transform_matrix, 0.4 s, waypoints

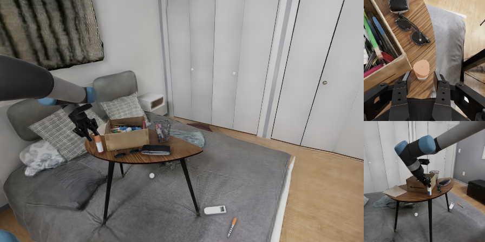R 646 194 101, -10 -54 -84, -98 18 0, 37. Camera -145 -395 572, 90 14 -41, 14 -99 -2
matrix: -0.146 -0.984 -0.099 0.646 -0.823 0.176 -0.540 0.194 0.549 0.003 -0.836 0.101; gripper: 0.037

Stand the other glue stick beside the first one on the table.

matrix: -0.145 -0.985 -0.098 0.647 -0.823 0.175 -0.540 0.197 0.549 0.003 -0.836 0.112
